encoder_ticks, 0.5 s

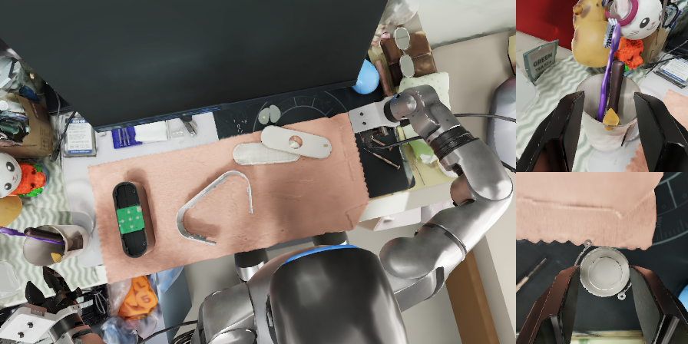R joints -55 -72 59 17 14 1 65, 274 -238 44, 1 24 -97, 100 6 3, 36. L joints 38 37 76 -9 -56 34 -18, 102 491 174, 80 52 -30, 55 -83 2, 36. Camera 165 55 750, 8 -2 -100, -22 -98 0
1421,1231,2720,2238,2211,2062,2790,36,2481,2473,2915,1950,1408,2435,1841,36

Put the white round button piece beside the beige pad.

1442,1319,2725,2457,2199,2031,2740,0,2481,2473,2915,1950,1408,2435,1841,37
